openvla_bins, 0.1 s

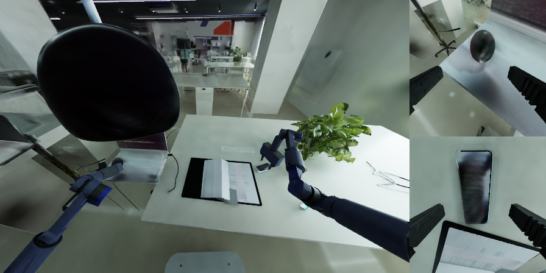R 452 201 847, -1 78 62, 29 60 -75, 78. L -526 193 637, -40 13 91, 84 -34 42, 82. Base. Camera 755, 0 -78 -63

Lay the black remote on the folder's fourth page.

130 127 131 131 131 126 241 128 128 128 128 128 128 255 128 128 128
